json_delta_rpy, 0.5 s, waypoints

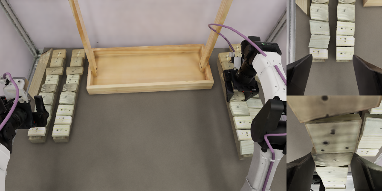R 418 -354 116, 5 -1 -100, 1 -100 1, 61. L 304 387 197, 76 1 -65, 2 -100 0, 79. Camera -20 6 875, 51 1 -86, 1 -100 -1

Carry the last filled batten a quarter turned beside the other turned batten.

{"right": {"position": {"x": 4.7, "y": -4.3, "z": -7.2}, "rotation": {"roll": 0.8, "pitch": 0.1, "yaw": -0.2}, "grip": 0.22}, "left": {"rotation": {"roll": 0.0, "pitch": -0.3, "yaw": -0.2}, "grip": 0.91}}
